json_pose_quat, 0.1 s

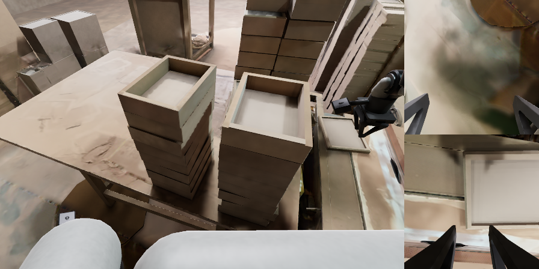R 508 -439 88, -2 -9 -100, 98 -21 0, 33. L 219 470 -151, 15 50 -85, 37 -83 -43, 89. Base. Camera 63 61 531, 70 0 -72, 0 -100 0
{"right": {"position": [0.508, -0.439, 0.088], "rotation": [0.028, 0.778, 0.627, -0.033], "gripper": 0.033}, "left": {"position": [0.219, 0.470, -0.151], "rotation": [0.245, -0.948, -0.163, -0.119], "gripper": 0.089}, "base": [0.000, 0.000, 0.000]}

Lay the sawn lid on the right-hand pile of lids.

{"right": {"position": [0.505, -0.440, 0.060], "rotation": [0.028, 0.777, 0.628, -0.036], "gripper": 0.034}, "base": [0.000, 0.000, 0.001]}
